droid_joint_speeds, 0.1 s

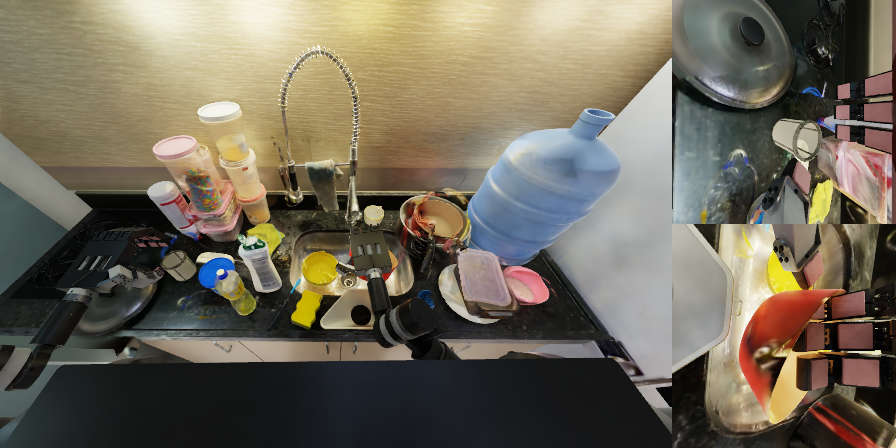R joints 117 -99 -136 -86 -57 49 57, 543 -64 55, 51 76 -42, 73 -63 -26, 0, tips -16 93 163, -26 99 129, -25 100 89, -22 120 66. L joints 108 44 74 112 14 -6 119, 480 564 126, 54 -78 -31, -75 -62 24, 87, tips -26 -96 160, 3 -186 191, -4 -210 167, -4 -228 136. Torso joints 12. Base. Camera 110 2 724, 67 -1 -75, -1 -100 0

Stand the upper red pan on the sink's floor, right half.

[0.19, -0.06, -0.18, 0.82, -0.37, -0.01, 0.68, 1.00, 0.000, 0.000, 0.000, 0.000, 0.000, 0.000, 0.000, 0.000, 0.000, 0.000, 0.000, 0.000, 0.00, 0.00, 0.00, 0.00, 0.00, 0.00, 0.00, 0.29, 0.000, 0.000, 0.000, 0.000, 0.000, 0.000, 0.000, 0.000, 0.000, 0.000, 0.000, 0.000, 0.000, 0.000, 0.000, 0.00]
